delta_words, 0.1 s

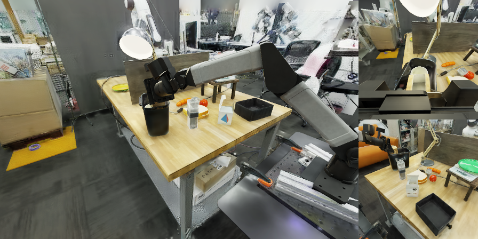R -103 275 647, -41 38 83, 89 -3 46, 56. Camera 455, -1 50 87, 100 2 0

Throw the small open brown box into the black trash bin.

R left 1 up 3 tipaway 0 close 4
